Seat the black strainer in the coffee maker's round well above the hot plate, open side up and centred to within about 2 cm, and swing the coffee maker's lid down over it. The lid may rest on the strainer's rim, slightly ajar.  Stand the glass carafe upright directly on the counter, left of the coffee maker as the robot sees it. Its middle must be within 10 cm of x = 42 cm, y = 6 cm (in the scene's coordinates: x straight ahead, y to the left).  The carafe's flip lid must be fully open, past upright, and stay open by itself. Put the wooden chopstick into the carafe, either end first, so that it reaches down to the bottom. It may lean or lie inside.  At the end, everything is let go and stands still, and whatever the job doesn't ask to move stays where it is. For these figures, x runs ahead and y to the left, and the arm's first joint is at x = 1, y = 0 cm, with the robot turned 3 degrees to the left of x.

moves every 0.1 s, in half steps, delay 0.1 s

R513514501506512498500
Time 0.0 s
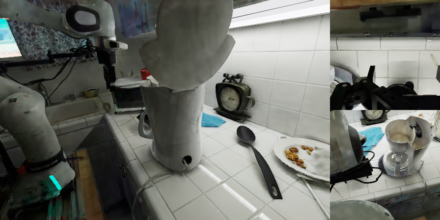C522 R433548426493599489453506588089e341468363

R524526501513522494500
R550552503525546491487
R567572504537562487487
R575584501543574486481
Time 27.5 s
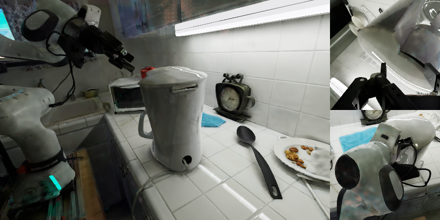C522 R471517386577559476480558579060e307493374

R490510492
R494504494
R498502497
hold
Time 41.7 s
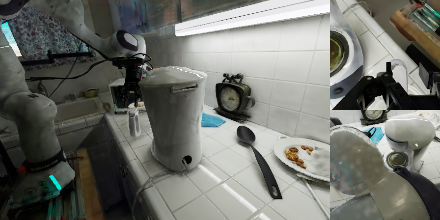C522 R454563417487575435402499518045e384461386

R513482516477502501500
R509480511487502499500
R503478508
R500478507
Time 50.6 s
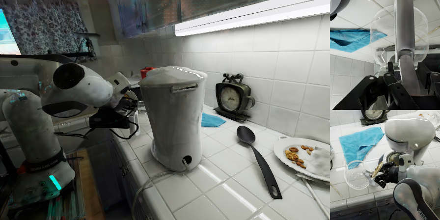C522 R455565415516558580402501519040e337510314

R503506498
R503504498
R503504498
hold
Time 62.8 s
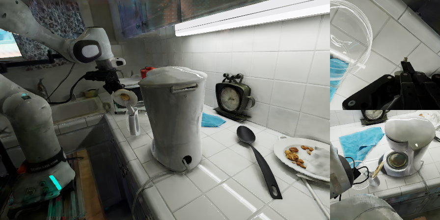C522 R431565455504599516408498540003e355465357

R607426379466476506498
R614434374464476507498e528480546
R606444384464478507498e534480554
R599448396466480506498
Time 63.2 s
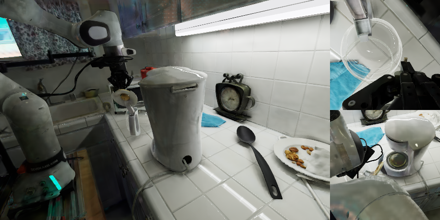C522 R445555439500600503404499527003e357465359

R574458420472484504498
R556462439478490503498
R533468456483496499498
R520470468487500499498
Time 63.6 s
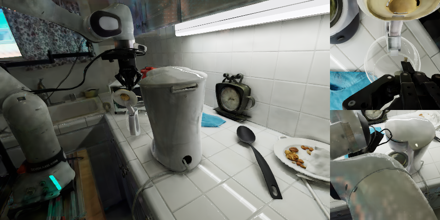C522 R454552431497600493402498519003e362462364

R510472472491502497498
R507474474492502496498
R506474472492502496498
R506474472492502496498
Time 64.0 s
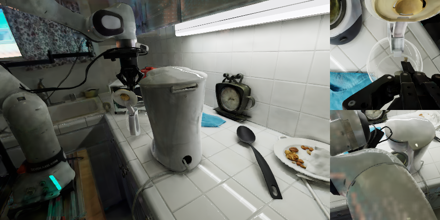C522 R456552430496599491402498517003e363462366

R505476478493502497498
R500482486
R497488492
R496496498
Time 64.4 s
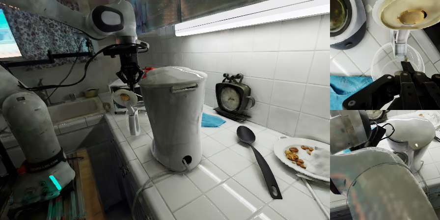C522 R457549427497599488402499518003e363462366

R496500501
R497502502
R497504499
R497504499
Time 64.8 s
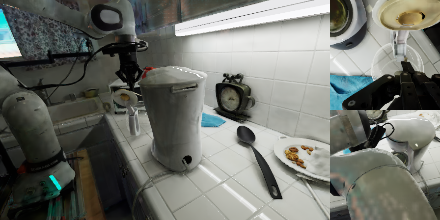C522 R457548427498599487402500517003e362462366

R497504499
R497504499
R498504501
R498504501
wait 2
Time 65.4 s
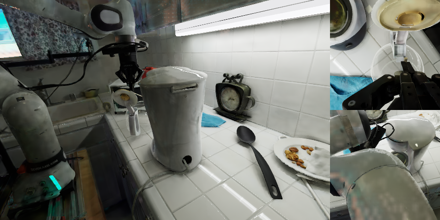C522 R457548426497599487402500518003e362462366

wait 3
R499502496493500500498
R497504492484500501498
R494510487468500507498
R496516486456500510498
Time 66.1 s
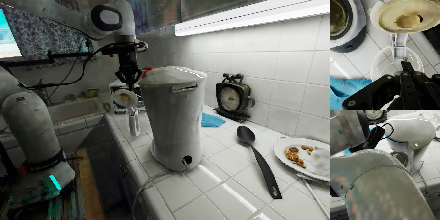C522 R456549425498599483402501518003e363462367

R506528506446502512498
R517538525441502513498
R524548544442502514498
R528556553442502514498
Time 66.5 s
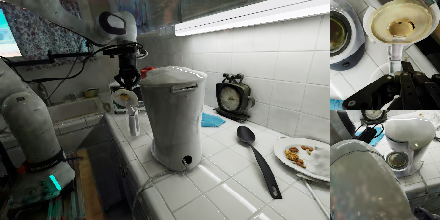C522 R453553424494591460402502518003e369460375

R529558551449502514498
R526558543453502512498
R523556535459502510498
R520554530462502508498
